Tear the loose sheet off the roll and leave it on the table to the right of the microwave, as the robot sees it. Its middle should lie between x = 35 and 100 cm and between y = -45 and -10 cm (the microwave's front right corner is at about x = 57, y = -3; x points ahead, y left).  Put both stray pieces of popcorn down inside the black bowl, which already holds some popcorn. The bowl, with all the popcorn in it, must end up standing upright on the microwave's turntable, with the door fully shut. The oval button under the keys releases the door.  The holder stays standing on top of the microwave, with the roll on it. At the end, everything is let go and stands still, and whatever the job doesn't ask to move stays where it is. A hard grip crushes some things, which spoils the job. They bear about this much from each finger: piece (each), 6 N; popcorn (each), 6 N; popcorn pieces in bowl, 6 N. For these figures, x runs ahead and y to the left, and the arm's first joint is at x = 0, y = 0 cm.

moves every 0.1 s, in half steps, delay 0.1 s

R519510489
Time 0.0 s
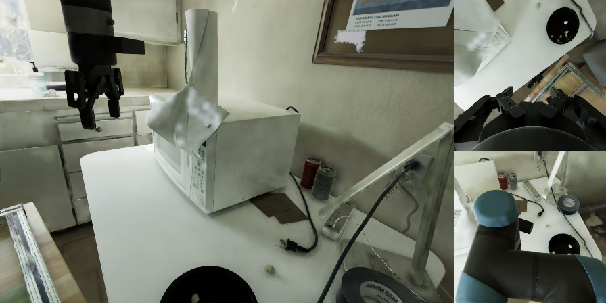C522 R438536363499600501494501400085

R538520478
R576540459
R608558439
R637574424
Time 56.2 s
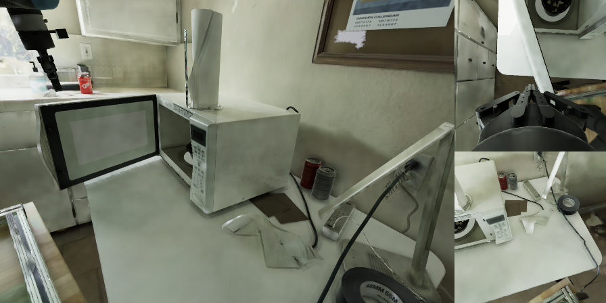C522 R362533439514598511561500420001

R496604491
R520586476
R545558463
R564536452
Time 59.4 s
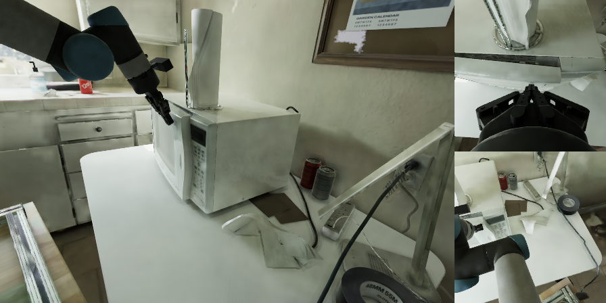C522 R459547420539587530560501420001

hold
hold
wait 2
R513500508
R524500517
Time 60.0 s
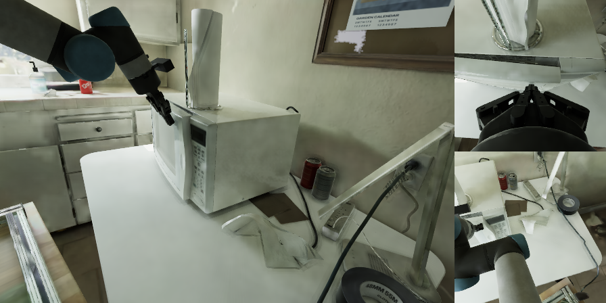C522 R460547420539587530560500420001

R529500521
R528500522
R519500516
R511500512
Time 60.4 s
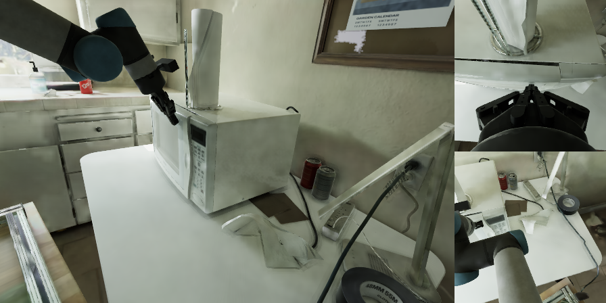C522 R463548422539587530560500420001

R505500507
R501498504
R500500500
hold
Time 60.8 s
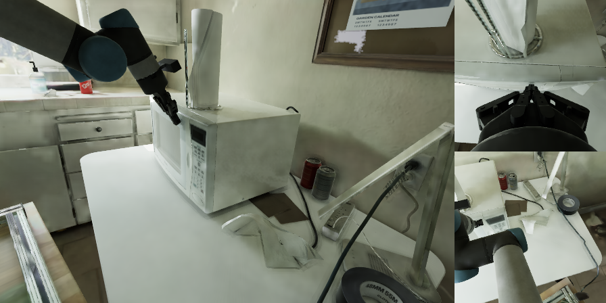C522 R464548423539587530560500420001

hold
R499500498
R496498498
R501508502
R501508502
R501506502
R501506502
R501508502
R501506502
R481498487
R459490473
R431470453500500500540
R409450437500500500540
R409442437500500500540
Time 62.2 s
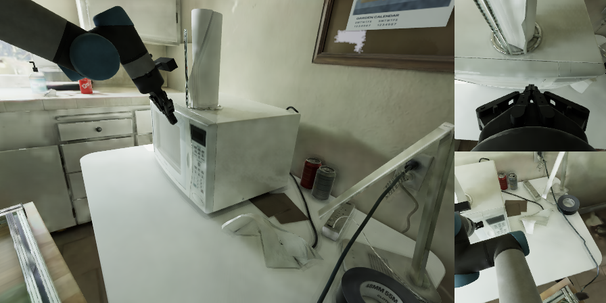C522 R459545419540587530560500420001

R417442444500500500540
R438458460500500500540
R457474474500500500540
R472486485500500500540
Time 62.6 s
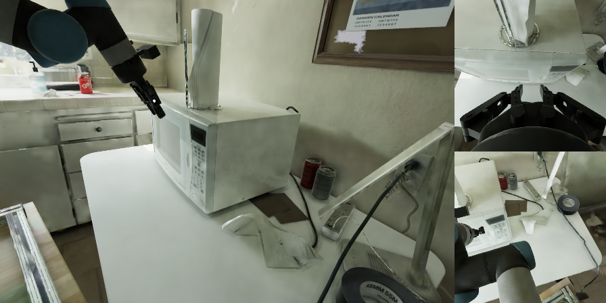C522 R451539413540587530560500420041

R483494493498500501540
R486498498500500503531
R489500498500500503518
R490500500501500502505
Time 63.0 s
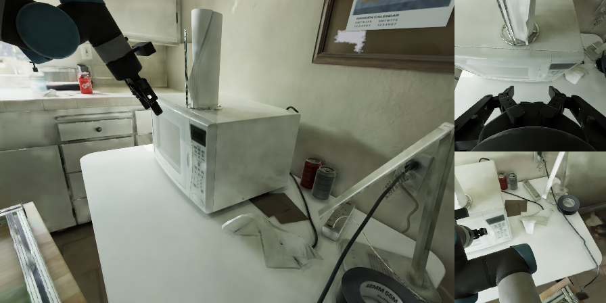C522 R450539412539587530560500420081

R493498500
hold
hold
hold
